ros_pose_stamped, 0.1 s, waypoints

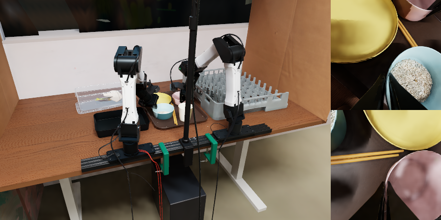R 349 -121 48, 27 25 -93, 92 -35 18, 4. L 329 46 45, 29 -54 -79, -72 -67 20, 6. Camera -823 367 688, 83 -27 -49, -31 -95 0
right_pose: {position: {x: 0.3488, y: -0.1207, z: 0.0483}, orientation: {x: -0.800, y: -0.570, z: -0.186, w: 0.021}}
right_gripper: {position: 0.0040}
left_pose: {position: {x: 0.3287, y: 0.0461, z: 0.0450}, orientation: {x: 0.879, y: -0.347, z: 0.248, w: 0.212}}
left_gripper: {position: 0.0059}

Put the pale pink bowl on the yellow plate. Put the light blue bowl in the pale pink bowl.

right_pose: {position: {x: 0.3494, y: -0.1205, z: 0.0700}, orientation: {x: -0.803, y: -0.566, z: -0.186, w: 0.020}}
right_gripper: {position: 0.0000}
left_pose: {position: {x: 0.3285, y: 0.0462, z: 0.0758}, orientation: {x: 0.881, y: -0.346, z: 0.245, w: 0.210}}
left_gripper: {position: 0.0000}
